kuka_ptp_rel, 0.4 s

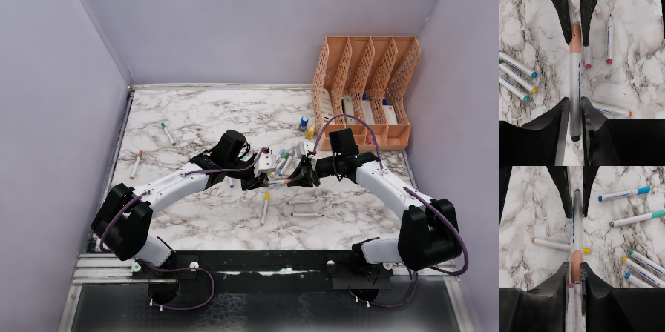R joints 16 78 48 -26 -63 -53, 236 -90 149, -2 92 -38, 100 1 -2, 11. L joints -40 86 54 -10 41 30, 235 -13 140, 1 -86 -50, -100 -2 1, 12. Camera -160 44 959, 48 -1 -88, -1 -100 0

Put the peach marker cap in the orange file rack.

R: PTP_REL {A1 -15.83, A2 1.36, A3 5.78, A4 -23.95, A5 -2.52, A6 -21.60}
R: GRIP(0.0)
L: PTP_REL {A1 0.22, A2 2.28, A3 -0.30, A4 -2.71, A5 -3.26, A6 -1.34}
L: GRIP(0.0)
